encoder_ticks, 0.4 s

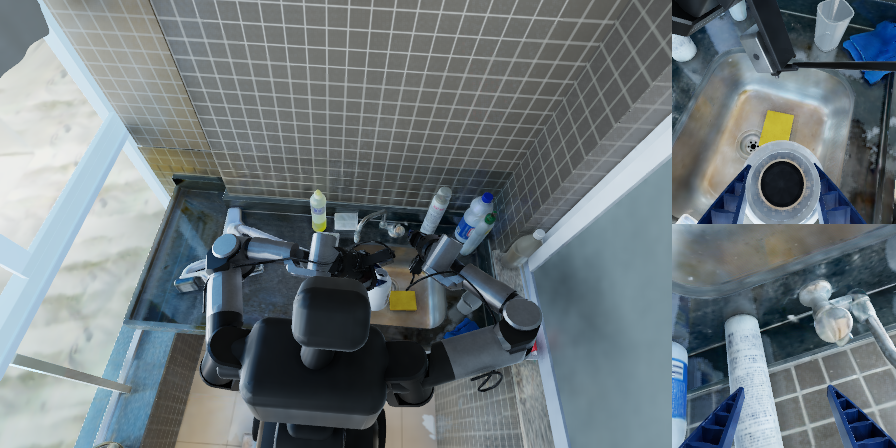R joints -83 -95 83 -118 123 -45 -8, 498 -312 357, 66 2 -75, 22 95 21, 61. L joints -84 34 -54 -118 -113 -65 -120, 311 -167 404, 21 -68 -71, -95 -31 1, 42. Camera -152 -47 1468, 52 3 -86, 8 -100 1
1105,966,2993,701,3446,1533,1958,61,1091,2437,1430,708,767,1310,686,42

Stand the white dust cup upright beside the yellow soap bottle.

1105,966,2993,701,3446,1533,1958,62,1078,2593,1551,606,882,1253,651,30
